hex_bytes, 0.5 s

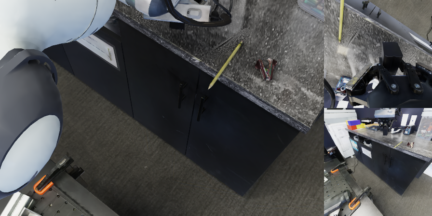R 44 632 619, 7 94 34, -99 2 15, 40. Camera 733, 0 88 47, 100 0 0

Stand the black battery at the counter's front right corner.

8E250F7B787B7F896CFF0
